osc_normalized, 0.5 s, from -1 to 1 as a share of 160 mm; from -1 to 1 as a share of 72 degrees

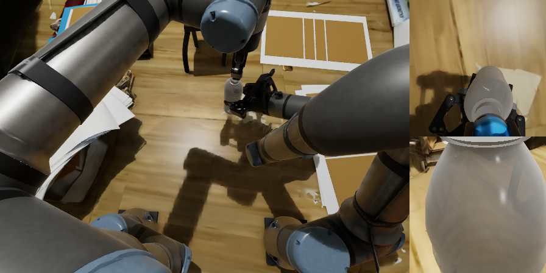R 474 -56 101, 43 75 -50, 87 -50 0, 58. L 463 -62 257, 0 0 -100, 98 -20 0, 31. Camera 80 -5 757, 34 5 -94, 5 -100 -3

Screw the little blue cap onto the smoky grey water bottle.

[0.000, 0.000, 0.000, 0.000, 0.000, 0.000, 0.58, 0.003, 0.007, -0.024, 0.003, -0.010, 0.000, 1.00]
